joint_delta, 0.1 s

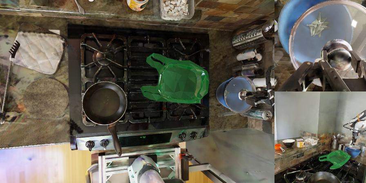R joints -30 13 -19 -106 6 120 -77, 422 -458 198, 4 -1 -100, -42 91 -3, 44. Camera 452 209 770, -1 -21 -98, 0 -98 21

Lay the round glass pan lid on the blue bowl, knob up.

R493544501551503473488460
